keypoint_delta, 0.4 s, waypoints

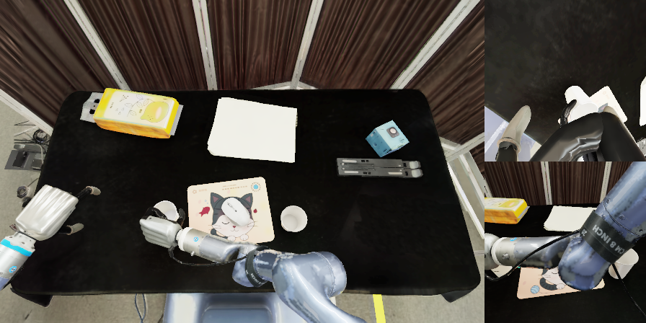R -233 774 147, -9 85 52, -99 0 -17, 83, tips -22 77 134, -33 145 142, -31 77 86, -48 80 77, -59 83 58. L -395 658 135, 35 93 12, 43 -27 86, 82, tips 11 81 130, 26 152 141, 27 84 83, 38 88 64, 54 84 56. Camera 854, -1 93 37, 100 1 0

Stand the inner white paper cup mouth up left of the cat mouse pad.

R501471493506501501493500499t500500500i500500500 L500500500502498505498501495t500500500i500499500
